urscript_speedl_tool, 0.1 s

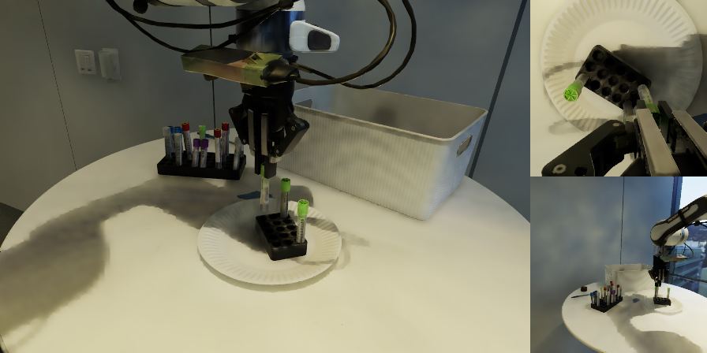R 6 227 500, 0 100 -1, -76 0 65, 15. Camera 346, 1 44 90, 100 -3 0

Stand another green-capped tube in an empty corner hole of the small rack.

speedl(in_tool([0.002, -0.002, 0.004, 0.00, 0.00, 0.00]), a=5)
rq_move(255)
